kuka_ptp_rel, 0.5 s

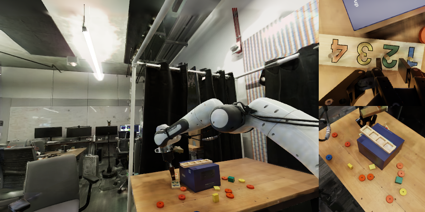R joints 5 47 7 -67 -13 106 -53, 720 86 43, -11 -17 -98, -92 39 3, 28. Camera -67 520 395, 90 -41 14, -41 -91 -4

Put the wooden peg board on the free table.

PTP_REL {A1 -0.16, A2 0.01, A3 -0.07, A4 -1.13, A5 -0.08, A6 1.31, A7 0.03}
GRIP(27.8)
